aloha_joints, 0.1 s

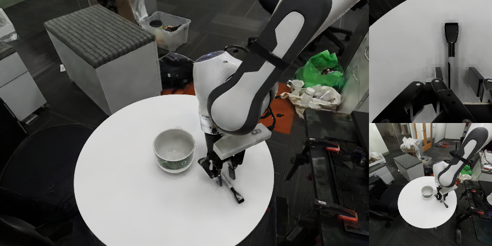R joints -8 28 9 -133 21 145 29, 443 55 20, -24 27 -93, 75 66 0, 40. Camera 468 417 610, 17 -67 -72, -97 -23 -2
[-0.144, 0.481, 0.162, -2.320, 0.368, 2.523, 0.513, 0.45]

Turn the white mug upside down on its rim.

[-0.152, 0.396, 0.155, -2.328, 0.360, 2.437, 0.534, 0.45]
